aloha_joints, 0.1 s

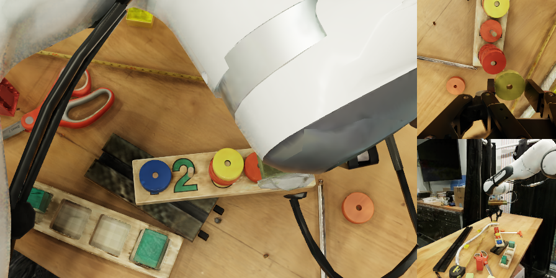R joints 6 27 -19 -91 12 116 22, 667 -112 127, -1 3 -100, 63 78 2, 35. Camera 461 -134 677, 20 17 -96, 64 -76 0
[0.098, 0.472, -0.330, -1.594, 0.204, 2.026, 0.387, 0.45]

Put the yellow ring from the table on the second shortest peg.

[0.167, 0.366, -0.351, -1.705, 0.129, 1.989, 0.501, 0.28]
